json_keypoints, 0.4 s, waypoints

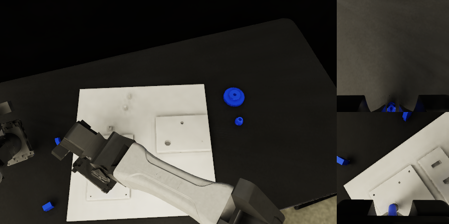R 339 97 51, 19 36 -91, 65 -74 -16, 13. L 499 298 17, 57 5 -82, 9 -100 0, 22. Camera 146 -5 777, 42 -12 -90, -29 -96 0
{"right": {"points": [316.3, 53.8, 160.7, 328.3, 109.6, 53.9, 349.8, 85.0, 48.6]}, "left": {"points": [431.0, 292.6, 115.3, 500.9, 277.2, 16.6, 497.2, 319.4, 16.6]}}

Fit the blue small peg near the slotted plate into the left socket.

{"right": {"points": [325.3, 48.1, 158.6, 341.0, 98.1, 50.2, 353.9, 83.1, 47.0]}, "left": {"points": [431.2, 292.7, 115.3, 500.3, 288.4, 16.8, 498.6, 308.3, 16.8]}}
